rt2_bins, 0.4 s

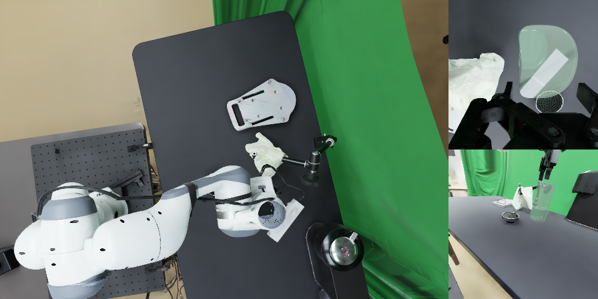R 565 -31 219, 0 0 -100, -74 -67 0, 84. Camera 474 112 1379, 1 4 -100, 99 -16 0

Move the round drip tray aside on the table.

0 101 146 138 129 127 131 0
